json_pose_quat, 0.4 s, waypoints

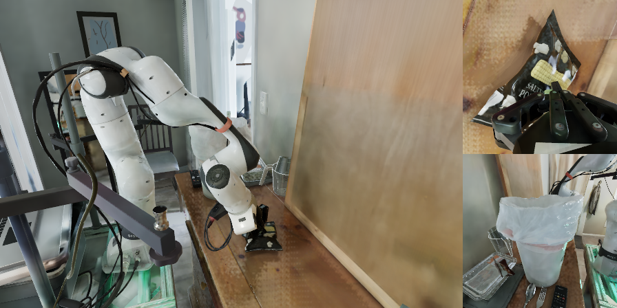R 401 -158 39, 51 28 -81, 71 40 58, 0. Camera 77 -878 635, 26 89 -37, 96 -28 0
{"arm": {"position": [0.401, -0.158, 0.039], "rotation": [0.155, 0.481, 0.822, 0.263], "gripper": 0.000}}

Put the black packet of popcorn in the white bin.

{"arm": {"position": [0.403, -0.159, 0.038], "rotation": [0.156, 0.481, 0.821, 0.264]}}
